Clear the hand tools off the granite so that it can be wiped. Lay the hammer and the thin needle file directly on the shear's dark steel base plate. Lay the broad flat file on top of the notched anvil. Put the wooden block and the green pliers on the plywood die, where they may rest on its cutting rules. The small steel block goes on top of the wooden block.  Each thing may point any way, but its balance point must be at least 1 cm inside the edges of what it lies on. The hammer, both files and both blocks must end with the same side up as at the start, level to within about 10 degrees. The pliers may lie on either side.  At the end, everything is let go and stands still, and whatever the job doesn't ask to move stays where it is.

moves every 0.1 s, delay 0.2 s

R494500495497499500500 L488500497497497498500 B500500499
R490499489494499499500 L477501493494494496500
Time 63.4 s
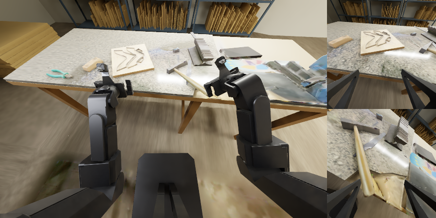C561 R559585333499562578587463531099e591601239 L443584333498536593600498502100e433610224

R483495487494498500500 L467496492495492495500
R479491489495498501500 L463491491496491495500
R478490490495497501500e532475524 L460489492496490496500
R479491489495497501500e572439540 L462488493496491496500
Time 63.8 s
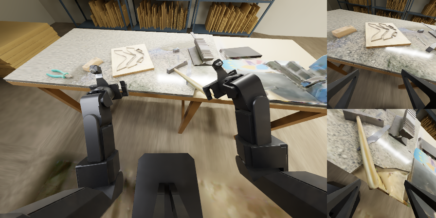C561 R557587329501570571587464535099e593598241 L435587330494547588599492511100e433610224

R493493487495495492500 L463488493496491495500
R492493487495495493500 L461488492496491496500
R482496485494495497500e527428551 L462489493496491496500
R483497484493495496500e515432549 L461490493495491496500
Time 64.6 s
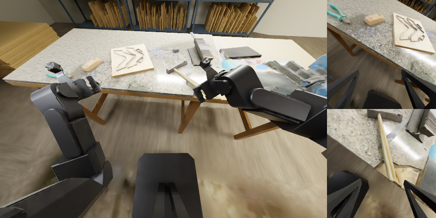C561 R543585319497583555586474544094e617556273 L406584322482565574590481539100e421606229

R486496486494497498495 L461498495493491494500
R481500484492497499500e481473526 L460499493493490494500e417451484
R480496486493496499495 L457500490488493502500
R481495486493495499500 L464511487487493498500
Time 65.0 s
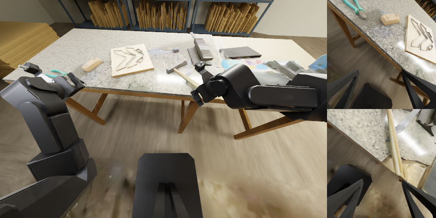C561 R539586314499589546585476548087e613542284 L392582320482573566580472553100e406599230

R482498485493496500494 L467512490489493494495e459459489
R482497485493497499500 L462508488488492496495e461456489
R482497485493497499495e477481519 L457505487488491498500
R481495486494496499500 L462507488489492495500
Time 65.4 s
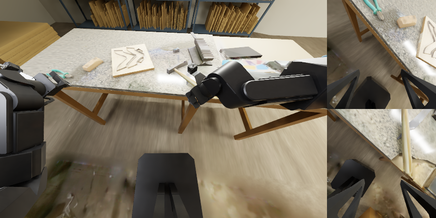C561 R533585308498593536583481552080e605535292 L378582316481582554572474564096e383580225

R483497486494497499495 L462508488490490495500
R483499484493497500500 L458506486489490496500
R482497485493496500494 L461508487489491495500e481464496
R483496485493497499500e479488512 L458506486489490496500
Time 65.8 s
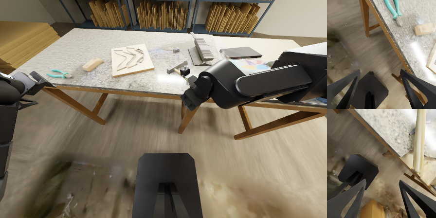C561 R527585303499597526582486556074e597531298 L364582312482589542562477575094e373566223

R482495487494497499494e478487512 L458504486489490496495
R482496488494496500500 L460505488491489494495
R484498487493498500495 L459501489491489495500
R484499487492499500500e480494508 L459498490491490495500e489465509
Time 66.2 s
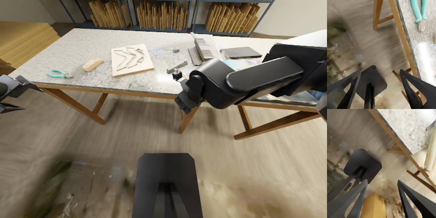C561 R521585297499599515580492559067e590528302 L350585307486595527551483585091e367554223

R482501487492498499500e478493509 L457499488491490495500
R483498493495498499500 L456499487491489496500
R486505494497499500500 L459501487491488494500
R488511494498500500500 L460500487491489495500
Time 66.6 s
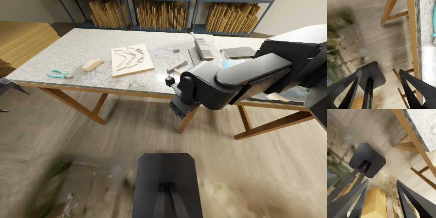C561 R515586291500600503578498562063e583528305 L336585304491599515539490591089e364542227

R493511495e488499504 L469498488494492498500
R496508496e491492503 L474500489496493498500
L477502491496494497500
R499496503 L477500492496493497500
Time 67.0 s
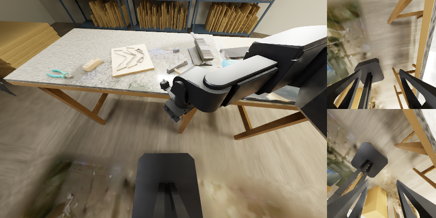C561 R511589288499600500578501563063e578529306 L325585301497600505529496596089e363533233

R499498501 L481501492496494498500
Re496487502 L485504492498496499500
Re496485502 L490506495
R500497505 L492507496
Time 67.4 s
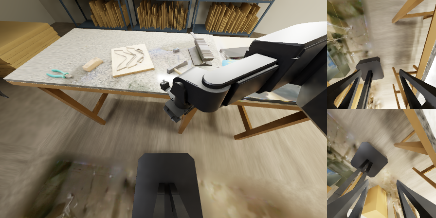C561 R511589288499600500578501563063e578527307 L318585299500600500523500597089e363529238

L494507498e501495507
R500502499 L496508501e501494508
L492505496
R501502499e498491501 L492504496
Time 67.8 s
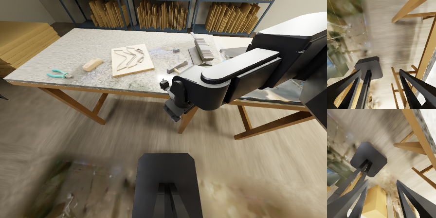C561 R511588289500600501578499563063e577524307 L316587298501600501522499598089e363528239

Re498492501 L496503498
R500497503 L499502501
R498499501 L501502503
L501502503
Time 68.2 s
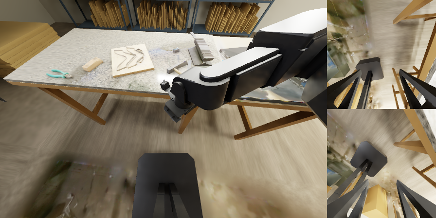C561 R512589289500600500578500563063e577522307 L313588296500600500521500598089e363527240

L501502502
L501501502
L501501502
hold
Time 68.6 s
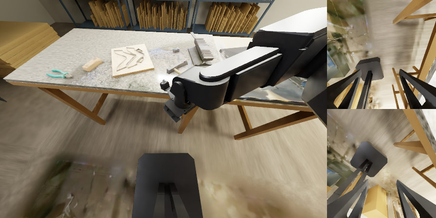C561 R511589289500600501578500563063e576522307 L313588296500600500521500598089e364527241

hold
hold
hold
B505499500
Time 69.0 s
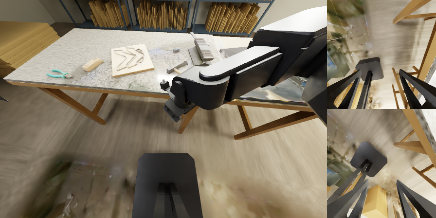C561 R511589289500600501578500563063e576522307 L313588297500600500522500598089e364527241

B510497500
B515496500
B518495500
B520494500
B520494500
B520494500
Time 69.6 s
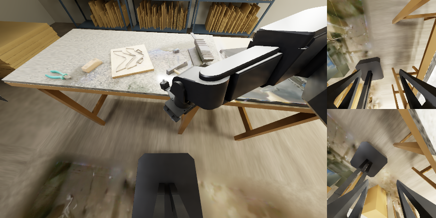C560 R517587293500600501578500563063e582520312 L319586300500600500521500598089e369525244

B519494500
B519494500
B519494500
B519494500
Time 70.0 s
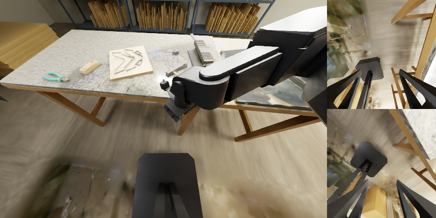C560 R514587292500600501578500562063e579520310 L316587300500600500522500598089e366525244

B520494500
B520494500
B520494500
B520494500
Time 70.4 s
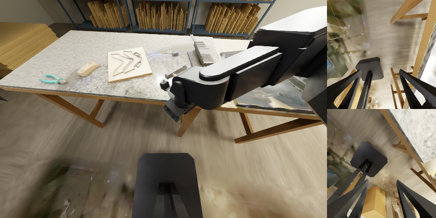C560 R514592292500600501577500563063e579525311 L316592298500600500521500598089e366531243

B519494500
B519494500
B519494500
B519494500
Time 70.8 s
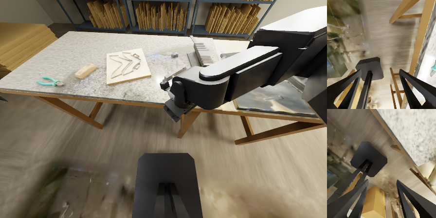C560 R515588290500600501577500564063e579521309 L317588294500600500520500598089e368527239

B520494500
B520494500
B520494500
B520494500
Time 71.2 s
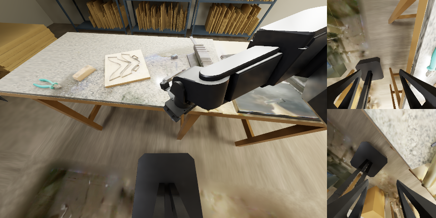C560 R516587293500600501578500563063e581520312 L318587301500600500521500598089e369526245

B519494500
B519494500
B519494500
B519494500
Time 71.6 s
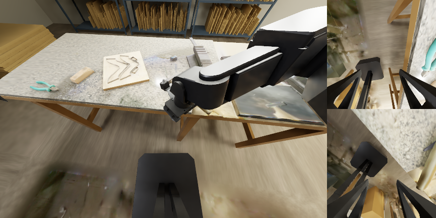C560 R516588293500600501577500564063e581521312 L318587297500600500520500598089e369526242

B520494499
B520494500
B520494500
B520494500
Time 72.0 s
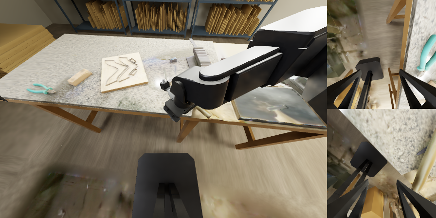C561 R513587289500600501577500564063e577520308 L315587294500600500520500598089e366526239

B519494500
B519494500
B519494500
B519494500
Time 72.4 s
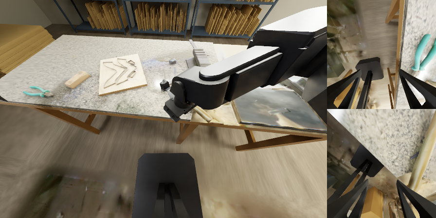C560 R515586294500600501577500564063e580519314 L317586299500600500520500598089e368524244

B520494500
B520494500
B520494500
B520494500
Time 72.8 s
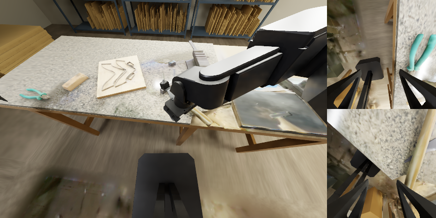C560 R516586294500600501578500562063e581519312 L318585302500600500522500598089e369524246

B519494500
B519494500
B519494500
B519494500
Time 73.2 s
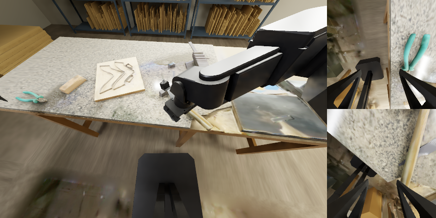C560 R515585293500600501578500563063e580518312 L317585300500600500521500598089e367524245

B520494500
B520494500
B520494500
B520494500
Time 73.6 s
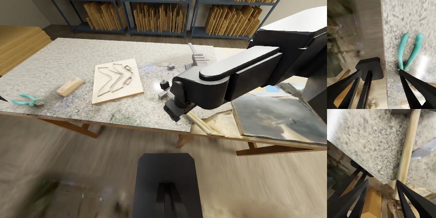C560 R519583292500600501576500564063e583516312 L321583295500600500519500598089e372522240

B519494500
B519494500
B519494500
B519494500
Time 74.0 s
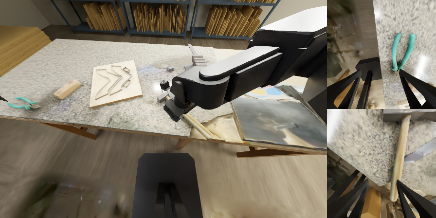C560 R514584292500600501577500564063e579517311 L316584297500600500520500598089e367523241

B520494500
B520494500
B515495500
B510497500
